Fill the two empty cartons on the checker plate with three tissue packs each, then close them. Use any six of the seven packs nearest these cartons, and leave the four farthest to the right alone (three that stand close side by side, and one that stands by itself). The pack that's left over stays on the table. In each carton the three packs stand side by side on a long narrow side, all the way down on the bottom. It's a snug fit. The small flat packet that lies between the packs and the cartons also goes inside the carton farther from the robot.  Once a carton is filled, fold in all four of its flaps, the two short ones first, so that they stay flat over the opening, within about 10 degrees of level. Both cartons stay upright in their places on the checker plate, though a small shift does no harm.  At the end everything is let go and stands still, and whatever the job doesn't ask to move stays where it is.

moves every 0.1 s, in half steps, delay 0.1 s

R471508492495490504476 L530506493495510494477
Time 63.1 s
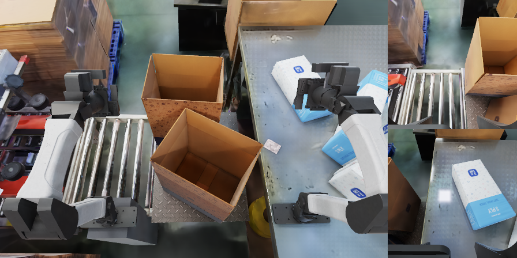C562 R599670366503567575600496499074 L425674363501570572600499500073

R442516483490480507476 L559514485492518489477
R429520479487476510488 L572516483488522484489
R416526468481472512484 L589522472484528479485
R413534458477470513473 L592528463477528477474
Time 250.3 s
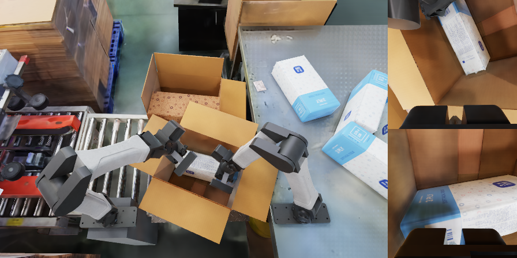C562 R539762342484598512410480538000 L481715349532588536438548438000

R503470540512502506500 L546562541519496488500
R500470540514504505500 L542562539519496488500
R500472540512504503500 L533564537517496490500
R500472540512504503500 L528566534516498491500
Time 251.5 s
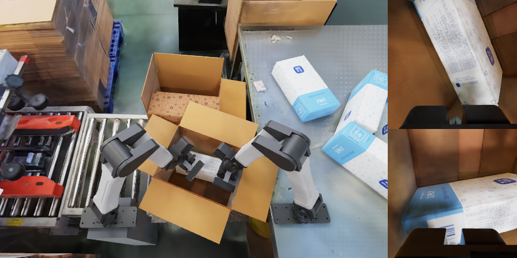C562 R540762343482598512410479538000 L488752356532586541442552437000

R501480524515504496500 L512516536506482491500
R502486519512504496500 L507512532506482491500
R503492510509504496500 L506510531504484492500
R504498505505502496500 L506508531504484492500
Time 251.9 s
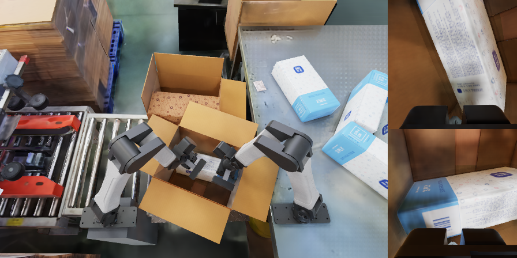C562 R540759347484597518410478538000 L489756358531585542447552433000

L505508529505486494500
R499500498502502499500 L505508526505486494500
L504506525505488494500
R498502497 L504502525505490494500
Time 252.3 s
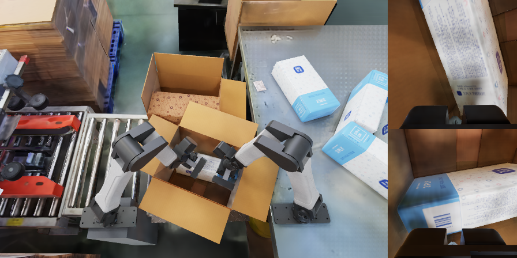C562 R541759347485597519410479538000 L489758359530585543449552431000

R496502495 L507496525506490495500
R496502495 L507494525508492494500
R498502497 L507494522506492495500
L504494519506494495500
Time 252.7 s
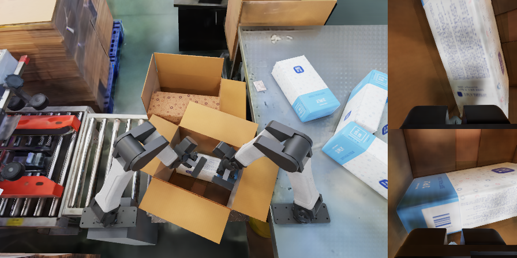C562 R541759347485597520410478538000 L489759360530585543451553431000

L504496519505494496500
L503496518505494496500
L502496513505496496500
L500496507
